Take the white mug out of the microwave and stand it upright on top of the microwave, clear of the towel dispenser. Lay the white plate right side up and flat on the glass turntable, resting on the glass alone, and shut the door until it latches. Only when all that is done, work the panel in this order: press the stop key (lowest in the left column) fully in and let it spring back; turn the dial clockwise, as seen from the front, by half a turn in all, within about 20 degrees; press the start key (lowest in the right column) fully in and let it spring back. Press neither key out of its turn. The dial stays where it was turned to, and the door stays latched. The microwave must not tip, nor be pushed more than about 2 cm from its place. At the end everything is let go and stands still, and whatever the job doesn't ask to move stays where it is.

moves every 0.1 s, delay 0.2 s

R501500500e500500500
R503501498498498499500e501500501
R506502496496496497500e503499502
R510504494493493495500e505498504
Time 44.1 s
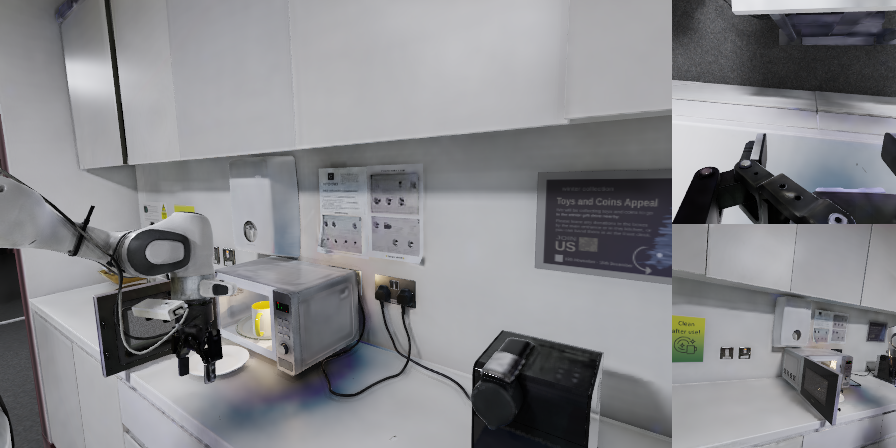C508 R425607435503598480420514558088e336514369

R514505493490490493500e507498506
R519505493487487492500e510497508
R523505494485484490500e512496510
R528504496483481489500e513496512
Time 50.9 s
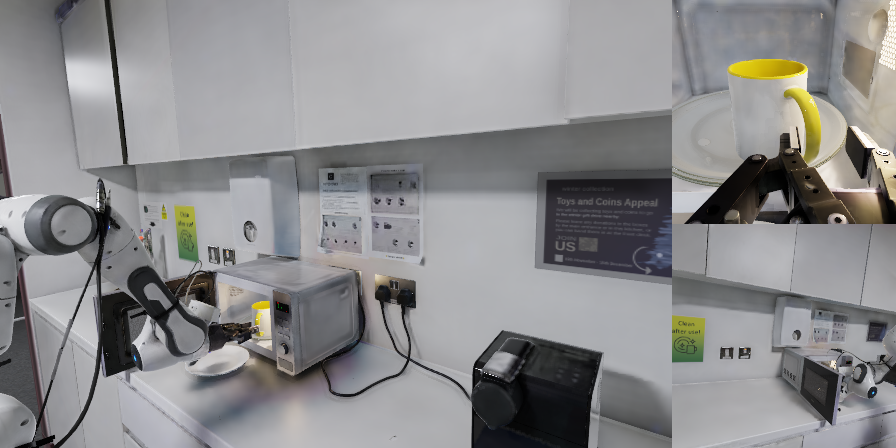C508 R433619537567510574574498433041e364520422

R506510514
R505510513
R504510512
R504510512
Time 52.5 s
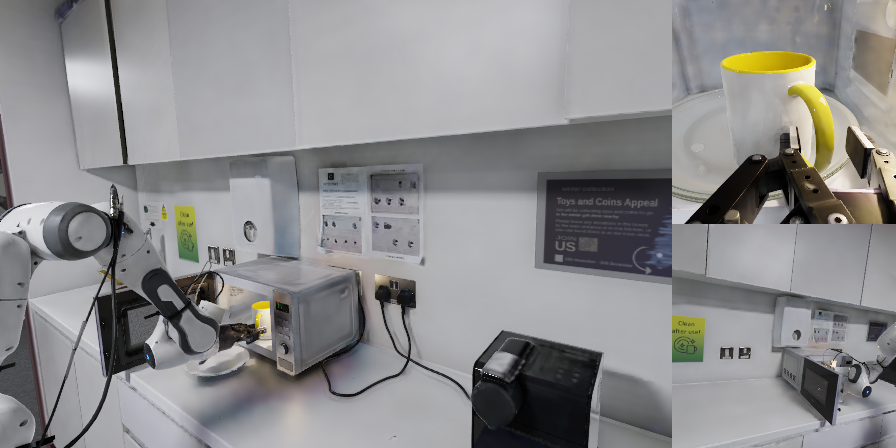C508 R437622543566511574575500433041e367524428

R499498499
R499498499
R499498499
R499498499
R499498499
R499498498
R499499498
R499499498
R499499498
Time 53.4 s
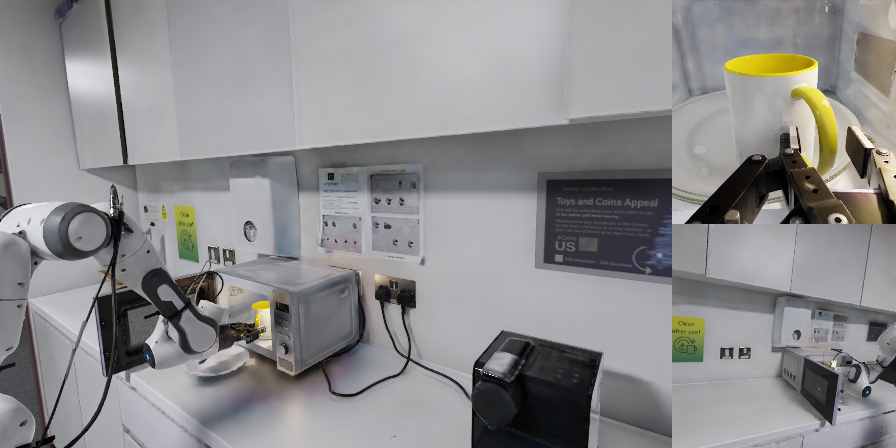C508 R437621544566511574575500434041e367524428

R499499498
R499499498
R500499498
R500499498
R492499501500500500483
R485499505500500500483
R478499509500500500485
R475500511500501500495
R475500513
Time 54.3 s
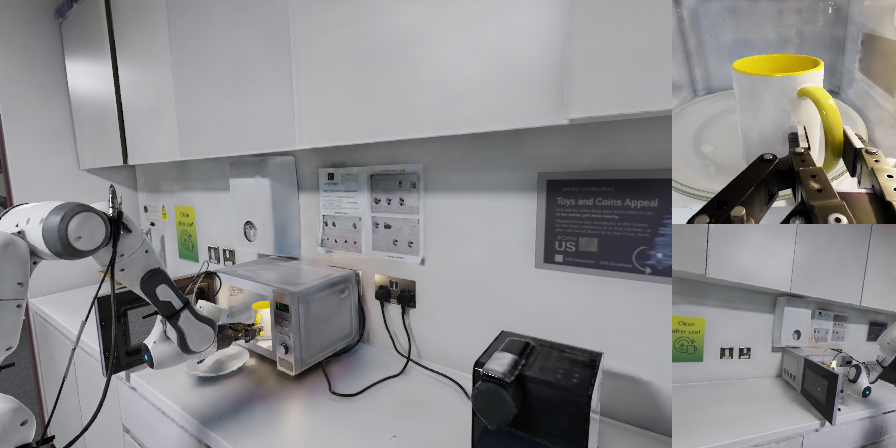C508 R434621545565511575575500434027e366524428

R476501514
R483501516
R489502518498502499500
R501502519498502499500
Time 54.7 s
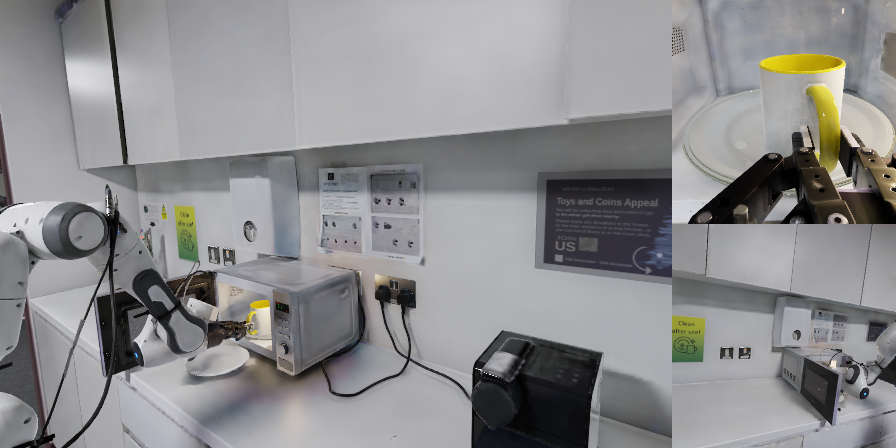C508 R426621548565510576576502435024e364524428

R511503520498502499500
R513506517498502499500
R512509514498502500500
R510510510497502500500
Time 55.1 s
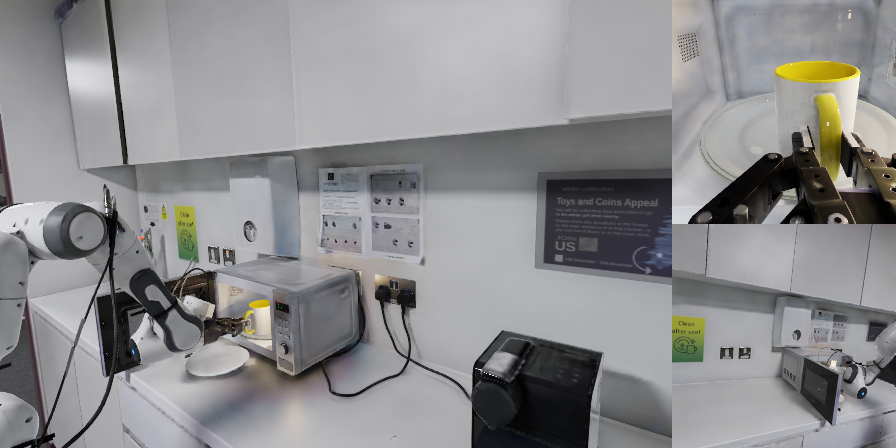C508 R424619551565509576576501435024e364524429

R509510508497502500500
R508509508497502500500
R508509507497502500500
R507508507498502501500
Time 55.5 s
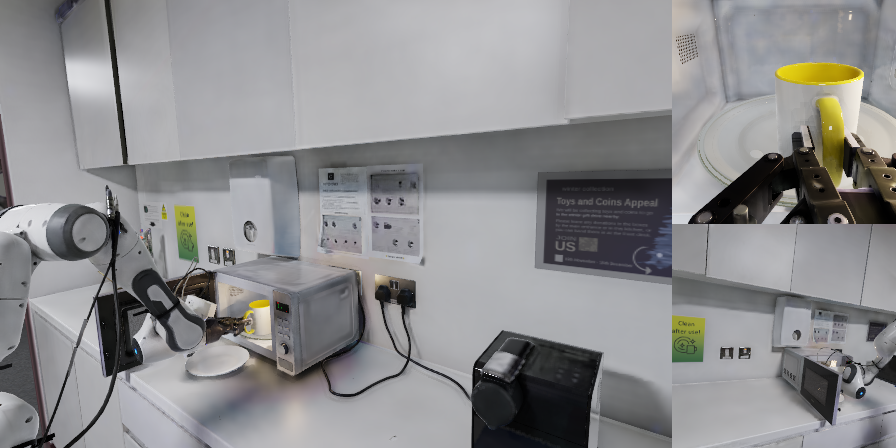C508 R425619552565508576576501435024e364525430

R505507505
R503505503
R501502501499500501476
R500500500499500500476
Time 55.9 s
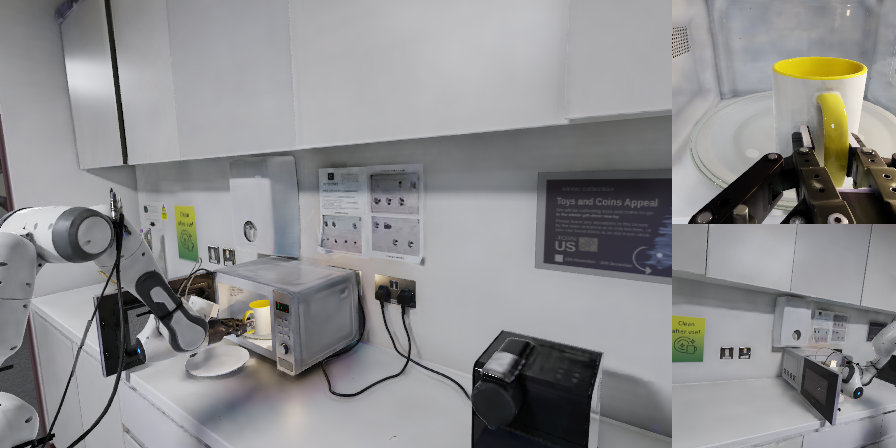C508 R427621554566510574575500433024e365526432

R499498499500500500478
R499498499500500500486
R499498499500500500486
R499498499500500500486
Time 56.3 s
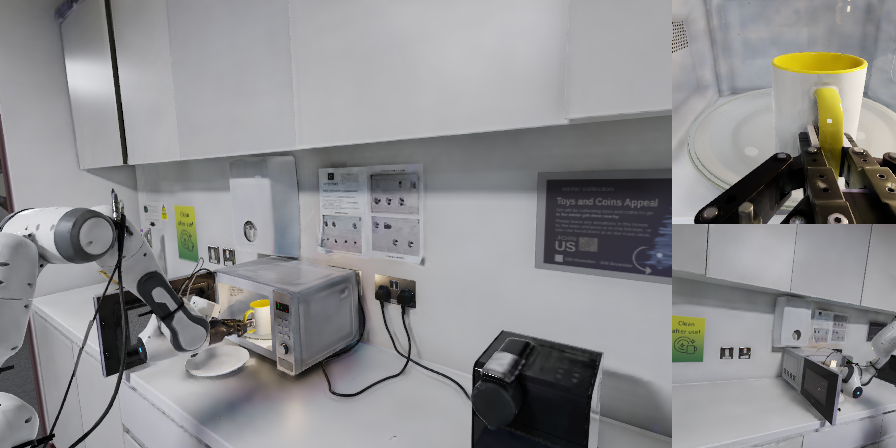C508 R427622555566511574574500433014e365527433

R499498499
R499498499
R499498499
R499498499
R498490498
R497482497
R497475496
R497469496
R499472496
R500478496
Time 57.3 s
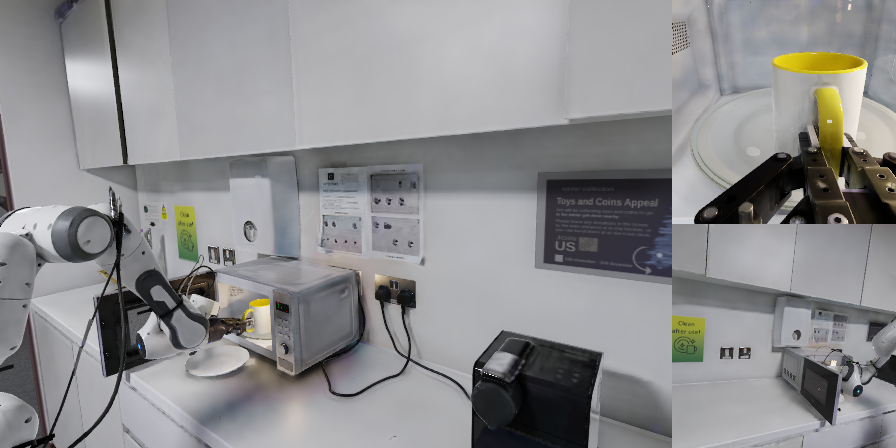C508 R426620555566513574574500433014e365526431

R500485495
R500489495
R500491495
R500490495
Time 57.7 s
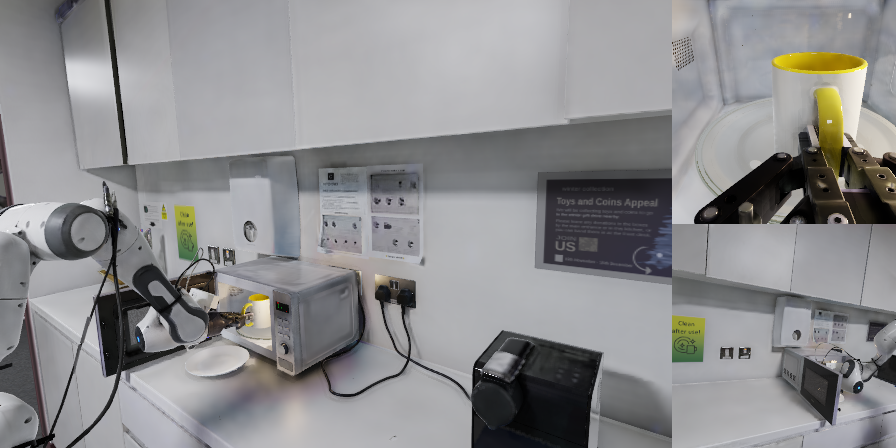C508 R426616555566513574575500433014e364524429

R500490496
R500491496
R500494497
R501497499
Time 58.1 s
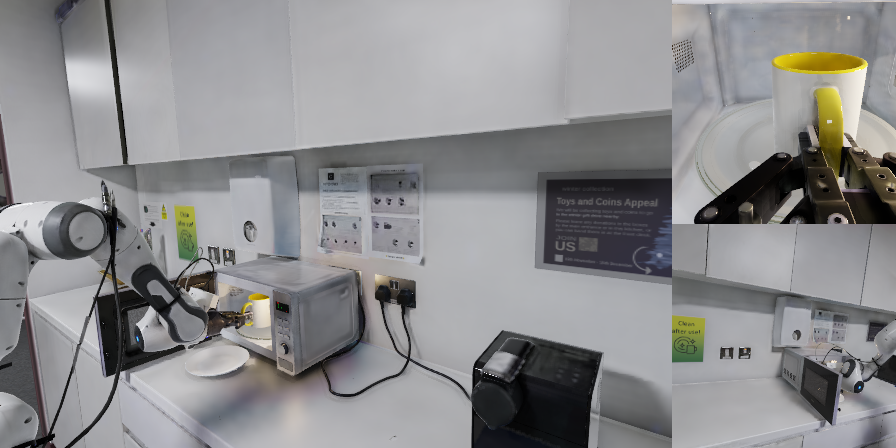C508 R426615554566512574575500433014e364523428

hold
hold
hold
R500501502
